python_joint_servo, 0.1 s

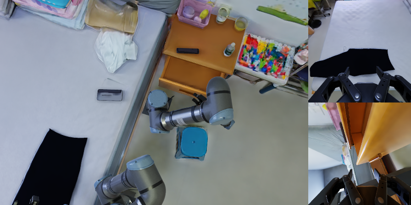R joints -247 -133 -120 -89 135 -66, -215 -497 -51, 89 -39 -22, -12 26 -96, 72. L joints -44 -54 -110 -85 70 42, 382 410 416, 48 0 -88, -1 -100 0, 88. Camera -100 10 1718, 7 -21 -98, -94 -33 0
right.servo_j([-4.304, -2.319, -2.087, -1.560, 2.363, -1.157])
right.gripper.move(0.072)
left.servo_j([-0.768, -0.947, -1.922, -1.480, 1.217, 0.740])
left.gripper.move(0.088)

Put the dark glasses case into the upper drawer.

right.servo_j([-4.061, -2.066, -2.051, -1.659, 2.160, -1.214])
